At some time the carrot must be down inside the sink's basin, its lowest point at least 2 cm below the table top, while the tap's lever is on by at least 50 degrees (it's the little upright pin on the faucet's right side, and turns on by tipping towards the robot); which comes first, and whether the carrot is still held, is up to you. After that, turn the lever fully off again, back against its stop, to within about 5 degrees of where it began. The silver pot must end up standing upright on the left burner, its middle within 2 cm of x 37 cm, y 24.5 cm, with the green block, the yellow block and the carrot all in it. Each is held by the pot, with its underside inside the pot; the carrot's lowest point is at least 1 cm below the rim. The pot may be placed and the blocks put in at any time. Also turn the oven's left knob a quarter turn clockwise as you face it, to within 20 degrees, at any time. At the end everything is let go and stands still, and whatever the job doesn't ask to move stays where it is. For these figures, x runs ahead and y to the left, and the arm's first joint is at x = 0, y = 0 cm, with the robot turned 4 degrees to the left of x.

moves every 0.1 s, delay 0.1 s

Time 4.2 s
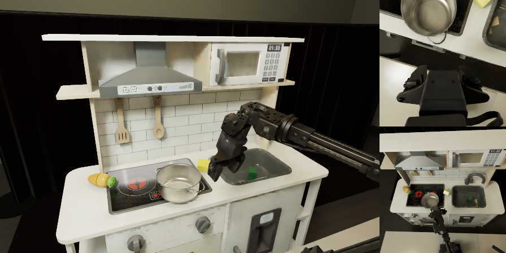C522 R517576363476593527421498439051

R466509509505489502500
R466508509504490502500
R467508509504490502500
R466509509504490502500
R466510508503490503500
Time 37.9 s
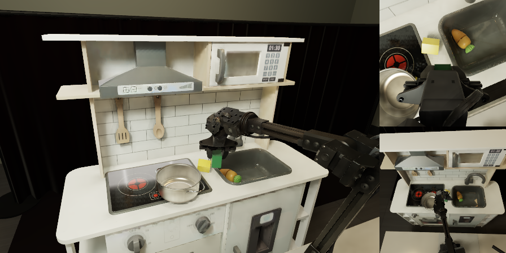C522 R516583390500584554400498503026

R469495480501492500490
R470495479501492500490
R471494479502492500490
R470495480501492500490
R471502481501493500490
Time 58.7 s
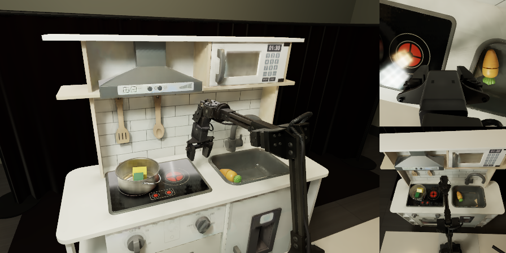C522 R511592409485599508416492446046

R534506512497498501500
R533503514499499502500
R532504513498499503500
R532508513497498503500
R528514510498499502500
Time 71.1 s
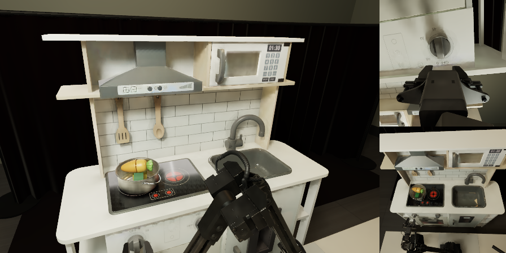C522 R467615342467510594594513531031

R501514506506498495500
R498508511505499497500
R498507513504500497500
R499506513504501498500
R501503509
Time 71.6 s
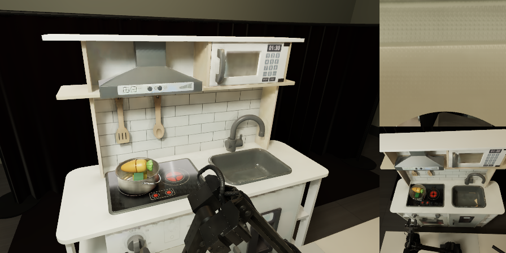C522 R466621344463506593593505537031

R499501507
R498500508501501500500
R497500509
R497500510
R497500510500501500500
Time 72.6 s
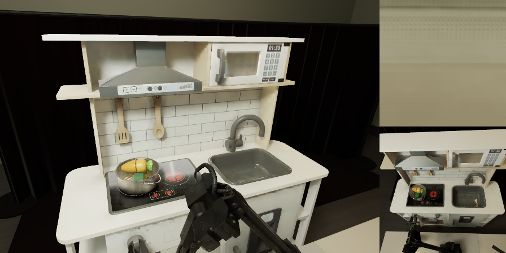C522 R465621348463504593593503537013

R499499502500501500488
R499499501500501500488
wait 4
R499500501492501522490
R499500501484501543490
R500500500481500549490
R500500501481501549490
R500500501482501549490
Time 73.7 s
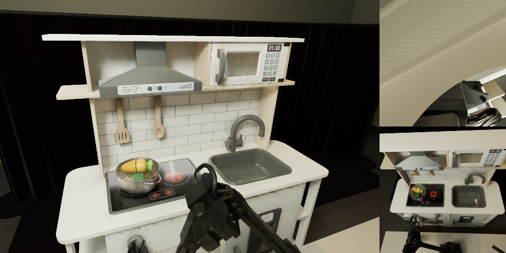C522 R467620349461503592569568527013

R499500501482500549490
R500500501481500549490
R500500500482500548490
R500500500490500527490
R500500501497500507490
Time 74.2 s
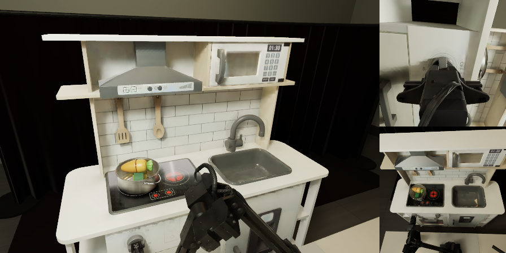C522 R469620350460500591499600500013

hold
hold
R499500501500500501518
R499500501500500501518
R500499501500500500515
hold
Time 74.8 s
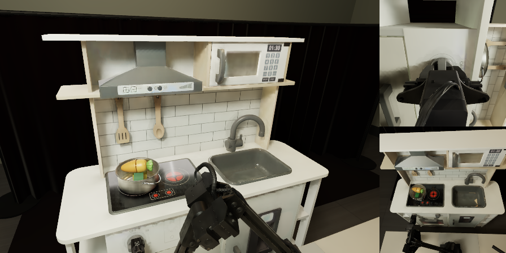C522 R469620351461500592497600499030

R500501498
R501501499
hold
R506499487500500501521
R509497479500500502521
R510497478500500501512
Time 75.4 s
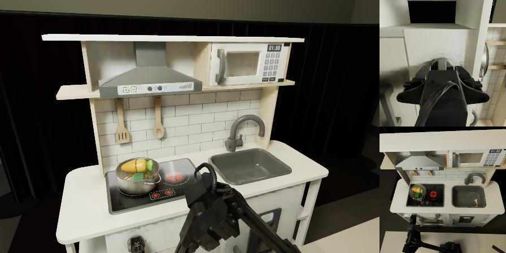C522 R469620349460500592496600498044

R512488475501500499500
R515476472
R509480480
R504491491
R504498499
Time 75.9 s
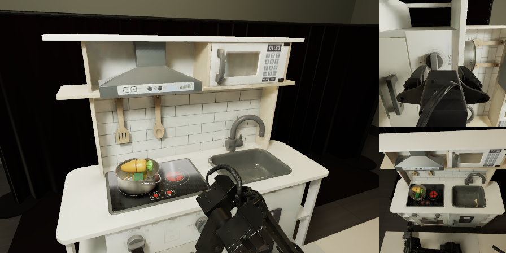C522 R472615337457501590495600497050

R504499502502502498500
R504499502502502498500
R504499502
R503499501
R502499501
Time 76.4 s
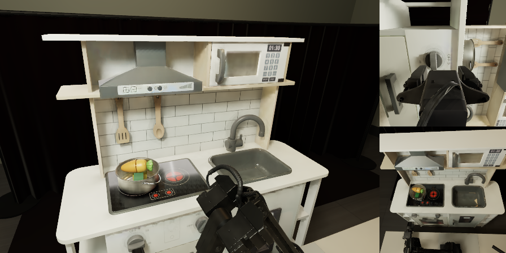C522 R473615337458500591496600498050

hold
hold
hold
hold
hold
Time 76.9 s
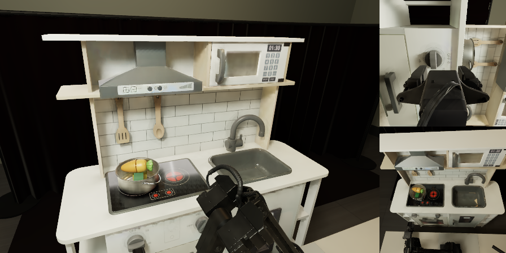C522 R473615337459500591497600498050

hold
hold
hold
hold
hold
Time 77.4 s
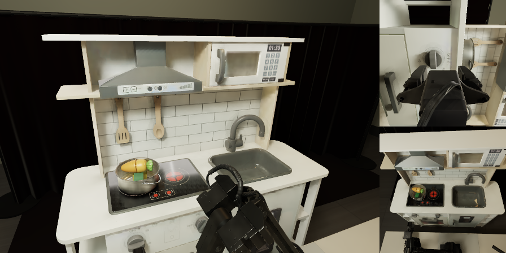C522 R473615337459500591497600498050

hold
hold
hold
hold
hold
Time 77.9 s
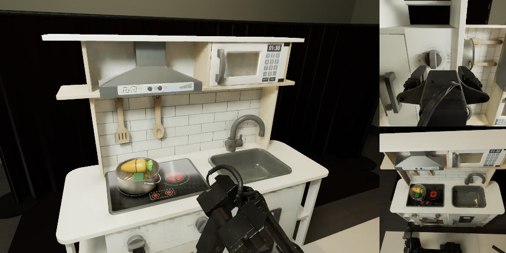C522 R473615337459500591497600498050

done
